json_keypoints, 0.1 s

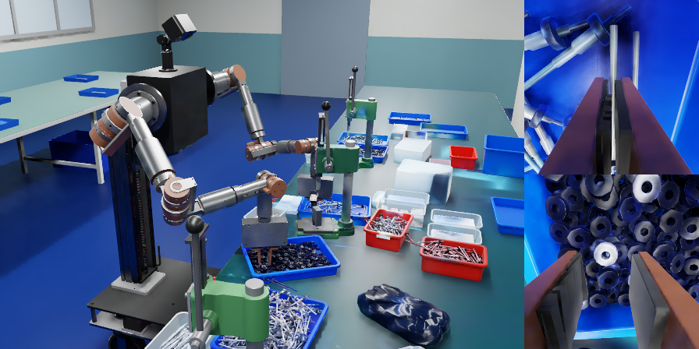R 456 -318 60, 0 1 -100, 89 45 0, 23. L 491 202 31, -1 1 -100, -99 -12 1, 2. Camera 941 -1677 885, -32 88 -34, 94 34 0
{"right": {"points": [456.5, -318.9, 180.2, 436.8, -327.7, 60.2, 475.5, -308.3, 60.3]}, "left": {"points": [492.3, 200.6, 151.0, 479.8, 200.9, 31.1, 502.0, 203.6, 30.9]}}

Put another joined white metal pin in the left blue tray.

{"right": {"points": [456.5, -318.9, 180.3, 437.1, -327.6, 60.3, 475.3, -308.4, 60.3]}, "left": {"points": [492.3, 200.7, 150.9, 481.0, 201.1, 31.0, 500.9, 203.5, 30.9]}}
